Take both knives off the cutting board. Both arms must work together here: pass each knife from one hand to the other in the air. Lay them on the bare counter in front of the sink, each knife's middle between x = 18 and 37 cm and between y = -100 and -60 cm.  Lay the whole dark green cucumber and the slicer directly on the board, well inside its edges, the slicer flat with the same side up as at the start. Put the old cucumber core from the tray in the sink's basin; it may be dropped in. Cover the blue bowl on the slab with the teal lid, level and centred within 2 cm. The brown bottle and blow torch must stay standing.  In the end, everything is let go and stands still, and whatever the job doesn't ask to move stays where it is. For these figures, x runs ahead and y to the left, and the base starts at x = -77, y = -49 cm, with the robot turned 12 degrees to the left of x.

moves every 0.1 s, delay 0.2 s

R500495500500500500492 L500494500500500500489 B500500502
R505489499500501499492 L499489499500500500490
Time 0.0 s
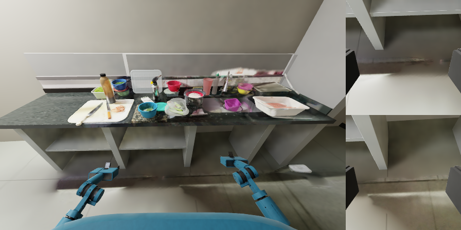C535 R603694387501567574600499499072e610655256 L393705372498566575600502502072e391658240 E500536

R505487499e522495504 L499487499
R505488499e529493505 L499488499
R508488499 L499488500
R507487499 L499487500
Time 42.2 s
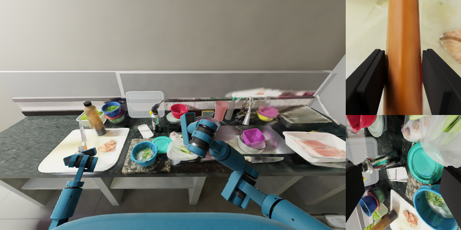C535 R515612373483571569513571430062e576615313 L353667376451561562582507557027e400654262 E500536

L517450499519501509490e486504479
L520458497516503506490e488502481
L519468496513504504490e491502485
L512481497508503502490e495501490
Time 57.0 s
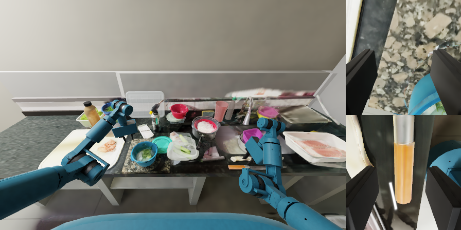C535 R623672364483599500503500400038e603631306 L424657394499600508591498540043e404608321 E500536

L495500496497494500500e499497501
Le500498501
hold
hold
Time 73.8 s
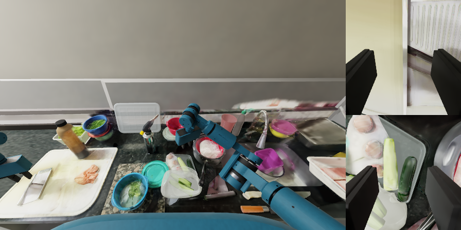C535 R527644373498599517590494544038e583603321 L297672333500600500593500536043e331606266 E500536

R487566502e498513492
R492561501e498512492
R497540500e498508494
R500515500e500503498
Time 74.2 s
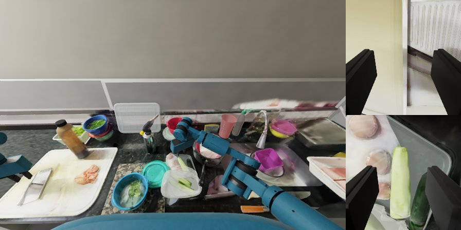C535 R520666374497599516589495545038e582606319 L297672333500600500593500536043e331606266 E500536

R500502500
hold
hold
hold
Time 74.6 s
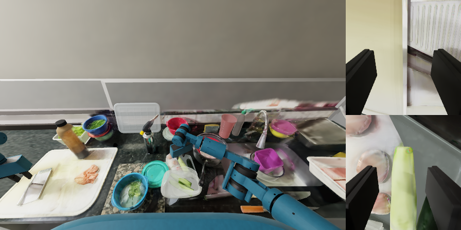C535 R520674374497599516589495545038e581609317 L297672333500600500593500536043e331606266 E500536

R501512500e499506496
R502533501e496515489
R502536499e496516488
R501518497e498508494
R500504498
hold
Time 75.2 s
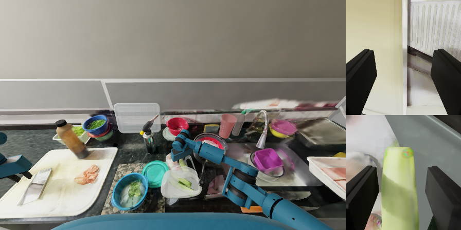C535 R521684375497599516589495545038e580613314 L297672333500600500593500536043e331606266 E500536

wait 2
R500499500501500500495
R500499500501500500495
R501500500500501500491
R500500500500501500491
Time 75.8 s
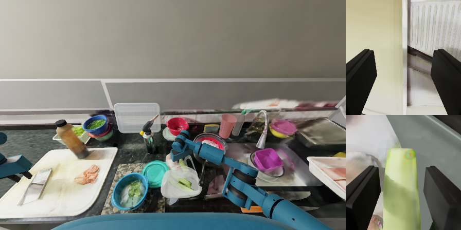C535 R520684375497599517589495545035e580613314 L297672333500600500593500536043e331606266 E500536

R500500500500500500491
R500499500500500500491
R500499500500500500491
R500500500500500500491
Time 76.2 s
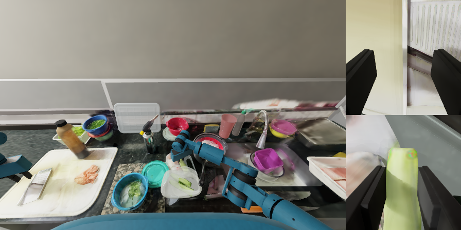C535 R521684375498599517589495544023e580613314 L297672333500600500593500536043e331606266 E500536

R500500500500500500495
R500499500500500500495
R500500500500500500495
R500500500500500500505
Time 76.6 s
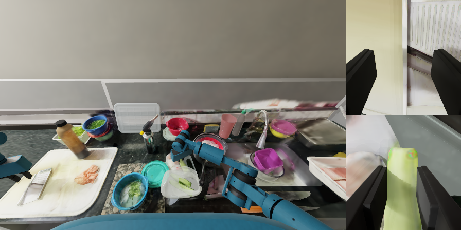C535 R521684375498599517589495544022e580613314 L297672333500600500593500536043e331606266 E500536

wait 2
R502475507499501503500e507491508
R509419521499502510500e523473523
R517375528501500515500e535459532
R517394521502499512500e528464524
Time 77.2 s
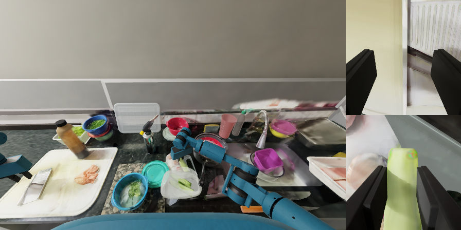C535 R521675376493599515590500544022e582610316 L297672333500600500593500536043e331606266 E500536

R508453510502500505500e511483510
R502491502
hold
hold
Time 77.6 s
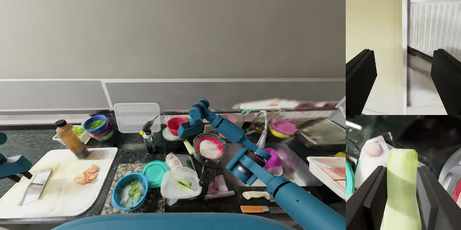C535 R526642384481597516589510544022e592599325 L297672333500600500593500536043e331606266 E500536

hold
R507500501e504504498
R527502501501504500500e513516494
R554505501502509500500e524532486
R582509500502514499500e533542479
R605511493502520498500e538547471
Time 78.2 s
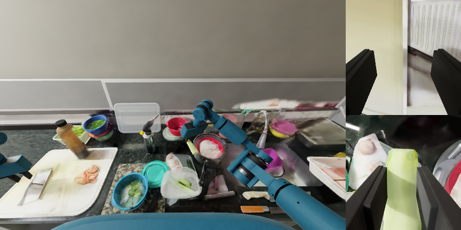C535 R535642384482597518591510541022e596605323 L297672333500600500593500536043e331606266 E500536

R622514483502526497500e540548464
R628515470501529497500e538545459
R618514460500528496500e533537461
R593511458499524496500e525527467
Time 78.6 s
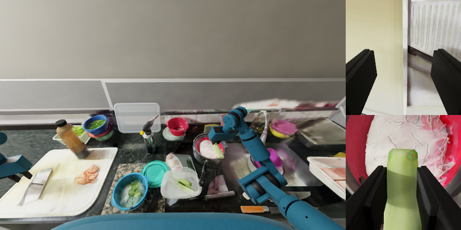C535 R583647380493596526600505509022e611623311 L297672333500600500593500536043e331606266 E500536

R556507471499515498500e515515479
R519503489500505500500e506506492
R503500498
hold
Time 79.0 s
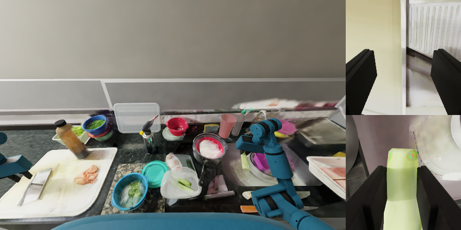C535 R617651367505597525598500479022e621634299 L297672333500600500593500536043e331606266 E500536

hold
hold
R500500500500500500528
R500500500500500500528
R500499500500500500517
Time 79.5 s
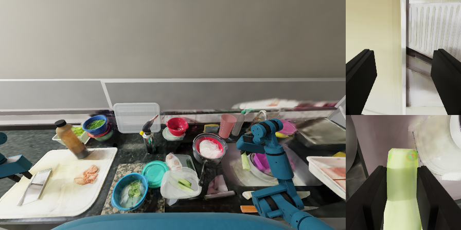C535 R617651366505597525598500479028e621634299 L297672333500600500593500536043e331606266 E500536

hold
hold
hold
hold
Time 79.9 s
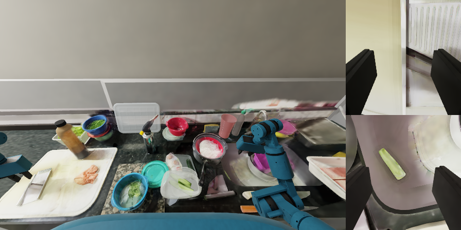C535 R617651366505597525598500479050e621634299 L297672333500600500593500536043e331606266 E500536

hold
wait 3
L507499504e499499500
L526497516503500497500e498498499
L552496527506500493500e496496497
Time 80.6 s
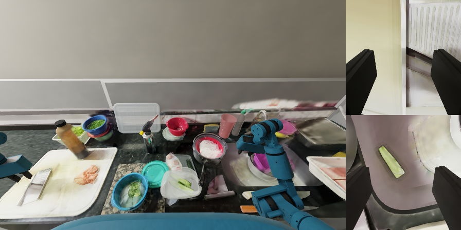C535 R617651366505597525598500479050e621634299 L297672333500600500593500536043e331606266 E500536

L577497527506500488500e494495496
L599498517503501484500e494494496
L612498501498500481500e494493497
L612497482493500479500e494493497
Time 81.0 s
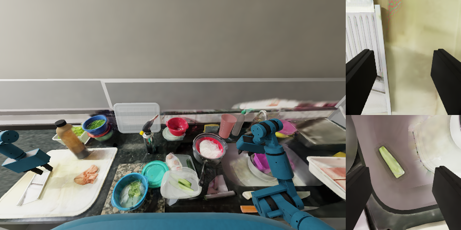C535 R617651366505597525598500479050e621634299 L325671344515599509592483536043e329604265 E500536

L602495469490500481500e495495497
L579494466490500485500e496496497
L546495476493500491500e498497498
L515498491497500498500e499499499
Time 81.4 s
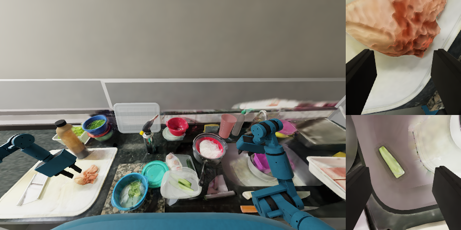C535 R617651366505597525598500479050e621634299 L372669337543590500582461541044e327602264 E500536

L502500499
hold
hold
hold
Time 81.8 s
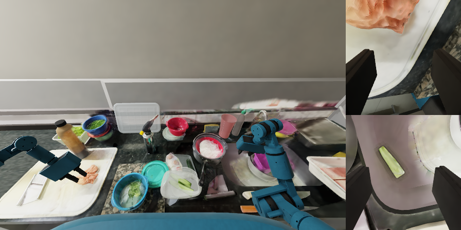C535 R617651366505597525598500479050e621634299 L380668333548588496580458543044e327601264 E500536

L509499502502502498500e500500501
L533497507506506492500e502501505
L560493510509510486500e505503511
L580488510512512482500e508504516
L589481507513512480500e509504517
L587476502512510480500e509504518
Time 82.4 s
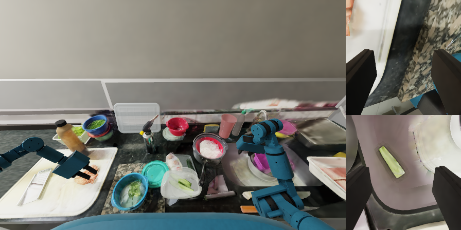C535 R617651366505597525598500479050e621634299 L399666337560580500576442528044e328602267 E500536

L577476497510508482500e509503517
L558479495508506486500e507501514
L534486496505503491500e504500508
L512495498501501497500e502500503
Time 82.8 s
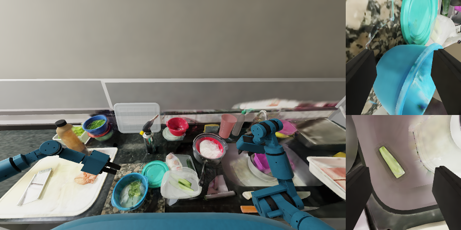C535 R617651366505597525598500479050e621634299 L434656339581559503559419505044e332604274 E500536

hold
hold
hold
hold
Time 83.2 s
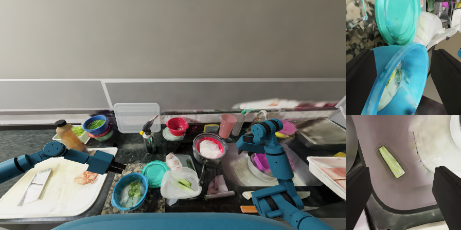C535 R617651366505597525598500479050e621634298 L440654338584555503555416502044e333604276 E500536

B501499495
B501499489
B501499485
B501499481
B501500480
B501500480
B501500479
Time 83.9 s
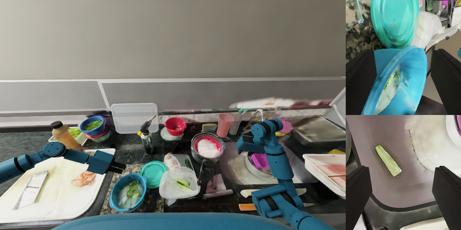C535 R618651366506597525598500478050e622634298 L441654339584555503555416502044e333604277 E500536

B501500479
B501500479
B501500479
B501500479
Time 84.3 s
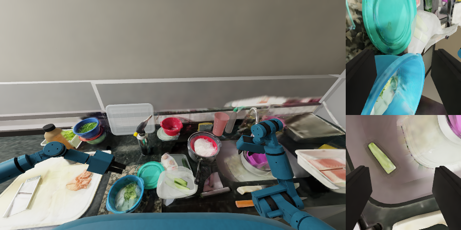C535 R618651366506597525598500478050e622634298 L441654339584555503555416502044e333604277 E500536

B501500480
B501500480
B501500479
B501500479
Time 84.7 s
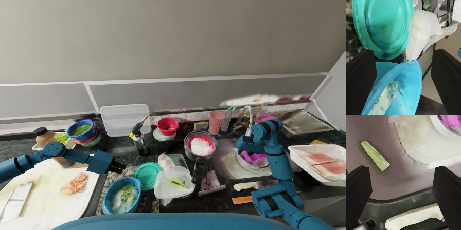C535 R611650365506597525597500476050e613633297 L433653342584555501555416500044e324603282 E500536

B500500479
B500500479
B500500479
B500500479
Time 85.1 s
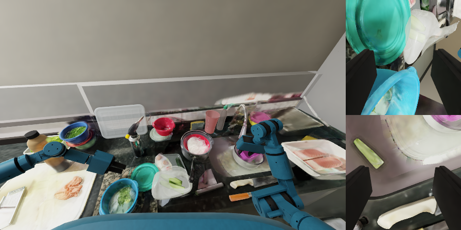C535 R611650365506597525597500476050e613633297 L433653342584555501555416500044e324603282 E500536

B500500480
B500500479
B500500485
B500500491
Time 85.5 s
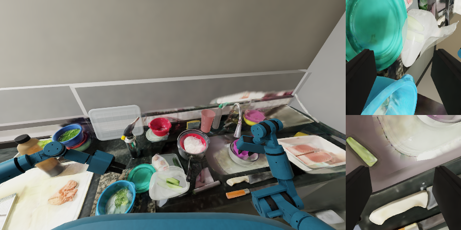C535 R611650365506597525597500476050e613633297 L433653342584555501555416500044e324603282 E500536

hold
hold
hold
hold
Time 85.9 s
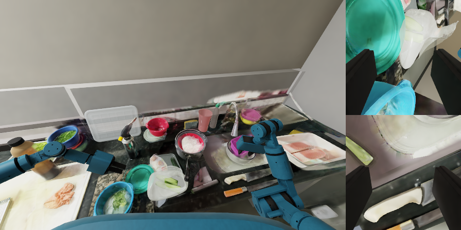C535 R611650365506597525597500477050e613633298 L433653341584555501555416501044e325604282 E500536

L512511502e509510505
L542534506e530532516
L567546505e548545523
L559533501e541534518
L528511498e519514508
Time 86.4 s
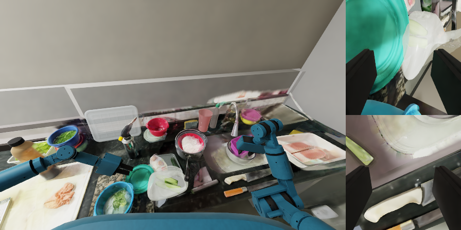C535 R611650365506597525597500477050e613633297 L445663343584555501555416501044e331610285 E500536

L506501499
hold
hold
hold
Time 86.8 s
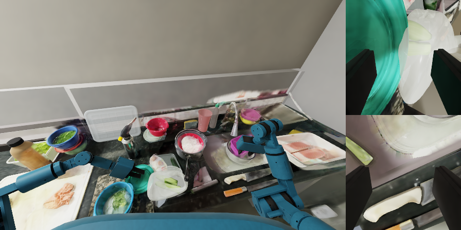C535 R611650365506597525597500477050e613633297 L456669343584554501554416501044e340618289 E500536

L500501500
L500502500
L500502500
L500502500
L500502500
L500503500
L500503500
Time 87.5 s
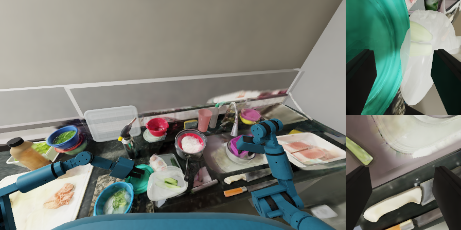C535 R611650365506597525597500477050e613633297 L456669343584555501555416501044e340618289 E500536

L500502500
L500502500e504506497
L500502500e504506497
L501502500
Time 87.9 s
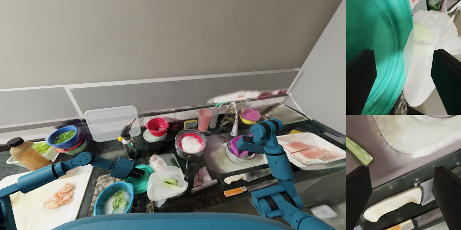C535 R611650365506597525597500477050e613633297 L456671343584555501555416501044e341619288 E500536

L500502499
L500502499
hold
hold
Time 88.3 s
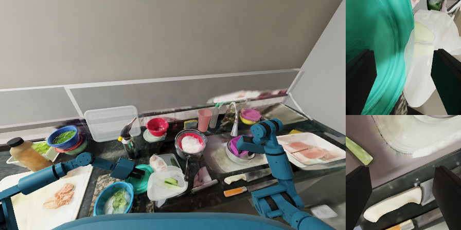C535 R611650365506597525597500477050e613633297 L456671343584554501554416501044e341621288 E500536

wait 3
L497500502
L495501504
L493500507
L490499509
L492500507
L492500506
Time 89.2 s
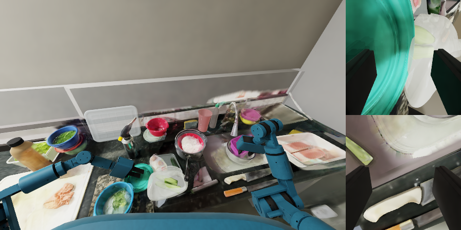C535 R611650365506597525597500477050e613633297 L454671345584554501554416501044e341620288 E500536

L490500508
L492500507
L493500506
L490500508
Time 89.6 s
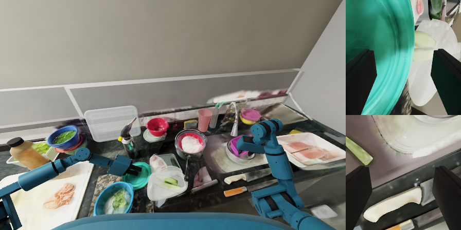C535 R611650365506597525597500477050e613633297 L450671348584554501554416501043e341619288 E500536

L492500507
L493500506
L492500507
L492500507
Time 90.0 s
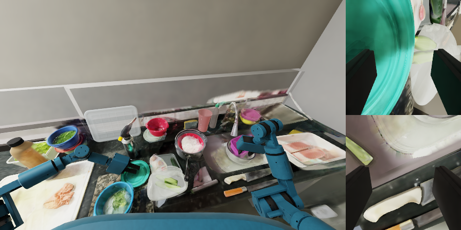C535 R611650365506597525597500477050e613633297 L447671351584554501554416501043e341619289 E500536

L495500504
hold
L500494500
L500488500
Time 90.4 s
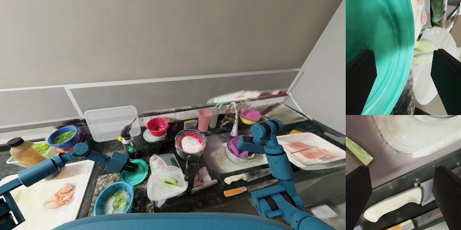C535 R611650365506597525597500477050e613633297 L444671353584554501554416501043e341618290 E500536

L500486500
L500486500
L500486500
L500486500
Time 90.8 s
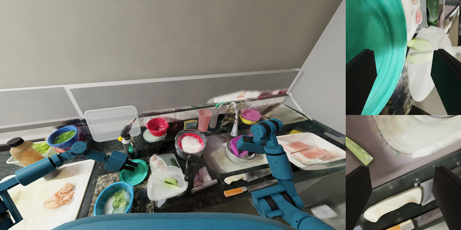C535 R611650365506597525597500477050e613633297 L444667353584554501554416501043e339616290 E500536

L500489500
L500495500
hold
hold
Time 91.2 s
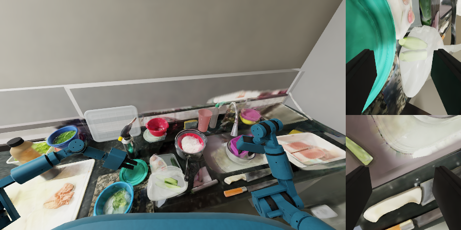C535 R611650365506597525597500477050e613633297 L444663353584554501554416501043e338614291 E500536

hold
L495501504501501501500e501501501
L480505514502500502500e504503500
L464508524502499503500e506507498
L453510525501499503500e509509498
L448510521e510511497
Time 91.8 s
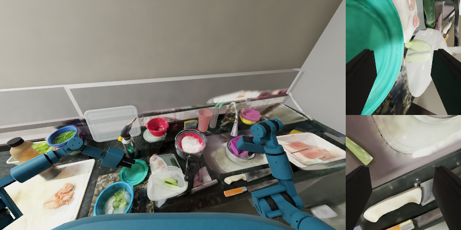C535 R611650365506597525597500477050e613633297 L437664357582557501557418499043e339615291 E500536

L449509513499499499500e510512496
L457506504498499497500e510511496
L469504498498500496500e508509497
L482503497499500497500e505505498
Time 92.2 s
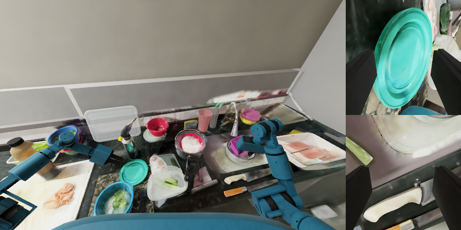C535 R611650365506597525597500477050e613633297 L415669364582557501557418499043e342619289 E500536

L494501499e502502499
hold
hold
hold
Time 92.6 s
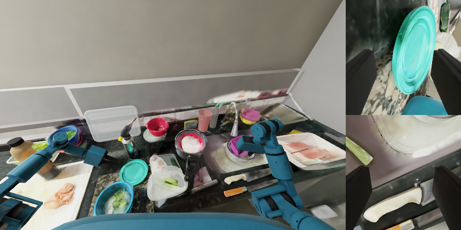C535 R611650365506597525597500477050e613633298 L409670363584555501555416501043e345622288 E500536

hold
L516512501e509506501
L546533500e525519502
L553535497e528521501
L527516496e514510500
L506502498
